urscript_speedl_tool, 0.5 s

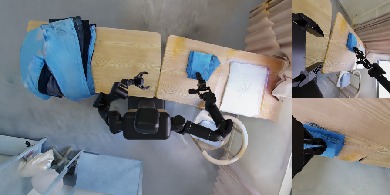R 453 1540 8, -14 61 78, -14 -79 60, 0. L 28 1465 -48, 80 59 6, 8 0 -100, 94. Camera 1600, 0 99 -13, 100 0 0

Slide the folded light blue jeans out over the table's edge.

speedl(in_tool([0.045, -0.064, -0.084, 0.01, 0.01, 0.00]), a=5) # right
rq_move(255) # right
speedl(in_tool([0.000, 0.000, 0.000, 0.00, 0.00, 0.00]), a=5) # left
rq_move(0) # left
